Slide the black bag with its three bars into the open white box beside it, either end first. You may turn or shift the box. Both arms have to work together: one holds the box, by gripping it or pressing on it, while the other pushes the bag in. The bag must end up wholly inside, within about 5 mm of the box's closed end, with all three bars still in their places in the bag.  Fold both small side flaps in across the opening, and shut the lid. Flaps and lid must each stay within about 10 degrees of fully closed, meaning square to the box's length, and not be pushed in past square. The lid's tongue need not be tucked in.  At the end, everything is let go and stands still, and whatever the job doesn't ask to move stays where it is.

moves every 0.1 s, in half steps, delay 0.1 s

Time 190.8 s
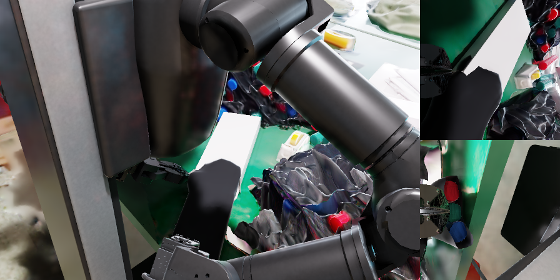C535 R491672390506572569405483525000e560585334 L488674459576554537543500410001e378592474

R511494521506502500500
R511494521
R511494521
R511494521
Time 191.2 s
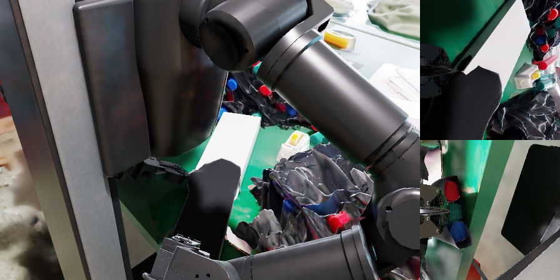C535 R491672390506571570405483525000e560585334 L488674459576554537543500410001e378592474

R511494521
R509494521
R509494521
R509494521
R509494521
R510494519
R510494519
R510494519
R510494519
R510494519
R510494519
R510494519
R510494519
R510494519
R510494519
R510494519
R510494517
R508496516
R508496516
R508494516
R508494516
R508496516
R508496516
R508494516
R508494516
R508496516
R508496516
R508496516
R508496516
R508494516
R508494516 L501500496500500502520
R508496516 L501500496500500502520
R509496515 L500500500500500500516
R509496515 L501500513502498499506
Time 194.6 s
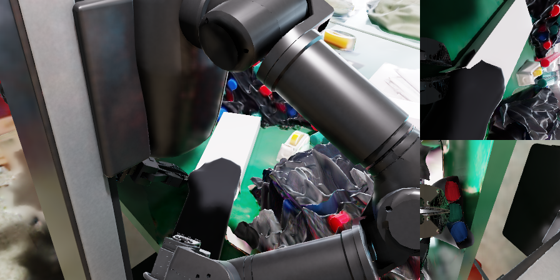C535 R491671390506571570405483525000e560585334 L487674457576555535542499409019e378592473

R509496515 L501500513
R509496515 L501500511
R509496515 L502500507
R507496514
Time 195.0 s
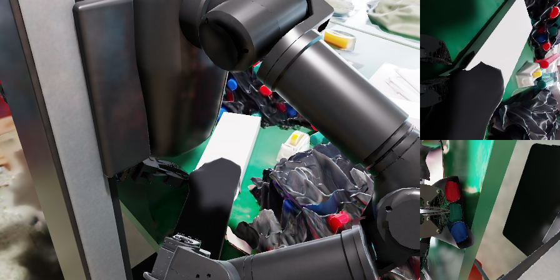C535 R491671391506571570405483526000e560585334 L487674458575555536543500410020e378592473

R507496514 L500494502
R507496514 L498488501
R507496514 L492460500
R507496514 L486436499
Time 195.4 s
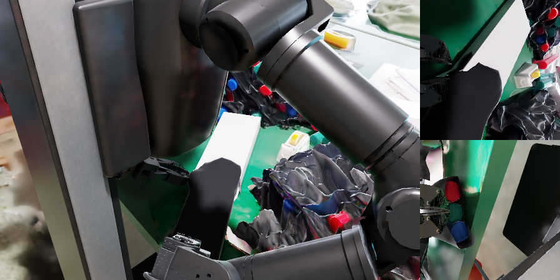C535 R491671391506571570405483526000e560585334 L487671459575555536543500410020e378591475

R507496514 L492454498
R507496514 L497484497
R507496514 L497500497
R507496514
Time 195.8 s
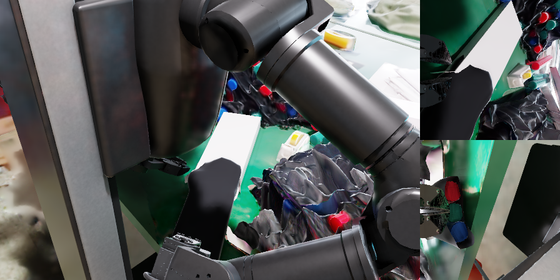C535 R492671391506571570405483526000e560585334 L486665458575555536543500410020e376587479

R507496514
R507496514
R507496514
R507496514
R507496514
R507496514
R507496514
R507496514
R507496514
R507496514 L505494536
R507496514 L511490573
R507496514 L526482595
R507496514 L534482593
R507496514 L542482589518526511481
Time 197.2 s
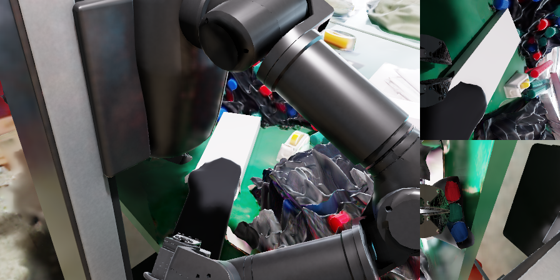C535 R492671391506571570405483526000e560585334 L489664473575556535543500410020e377582489

R507496514 L544482587535552523481e524452593
R507496514 L551474591543560525487e529450590
R507496514 L554476590541558525500
R507496514 L558476589540558522500
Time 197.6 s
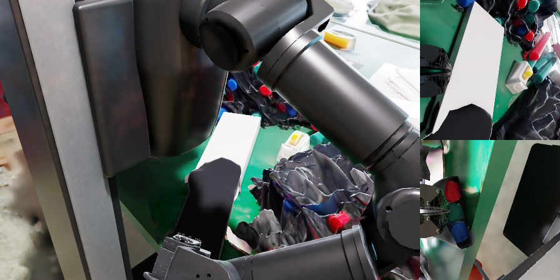C535 R492671391506571570405483526000e560585334 L497663488574564519500528404000e382576504

R507496514 L561478587542560523500
R507496514 L563480586541558525500
R507496514 L562482583541556525500
R507496514 L563488578539558524500
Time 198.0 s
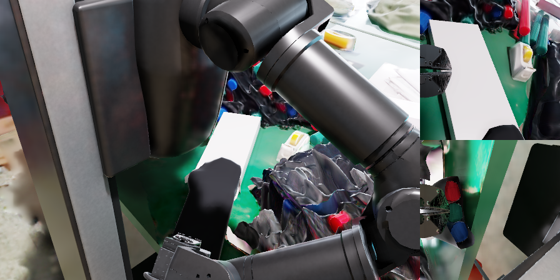C535 R492671391506571570405483526000e560585334 L508660504566575507452549427000e391574513

R507496514 L559498577539558526500
R507496514 L559504577539558526500
R507496514 L560510575539558526500
R507496514 L553514569539558526500e571528520
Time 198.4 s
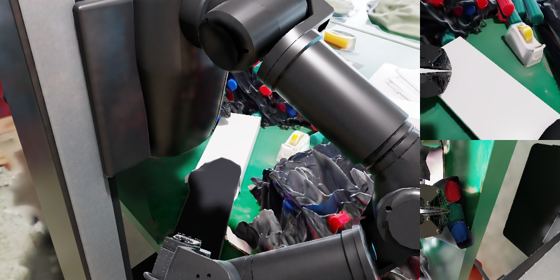C535 R492671391506571570405483526000e560585334 L518662519551586504418550472000e403578519

R507496514 L545516559539558526500e574524518
R507496514 L534518546539556526500
R507496514 L528514538538558528500
R507496514 L516508518521534516500
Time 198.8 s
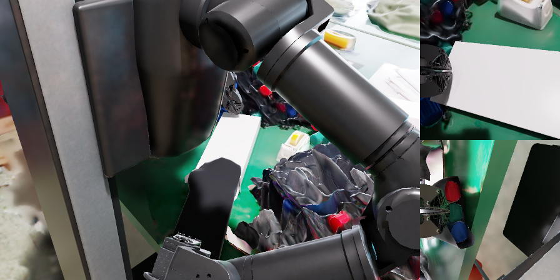C535 R492671391506571570405483526000e560585334 L524666527535593510408532523000e415581522

R507496514 L512498509506506501500
R507496514
R507496512
R507496512
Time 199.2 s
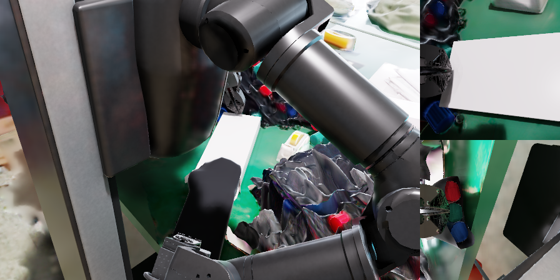C535 R492671391506571570405483526000e560585334 L525666529535593512409531527000e419581524

R507496514
R507496514
R507496512
R507496512
R507496514
R507496514
R507496512
R507496512
R506496516 L495508503
R508496518 L490516506500502500500
R508496518 L490514506
R507496520 L492510506
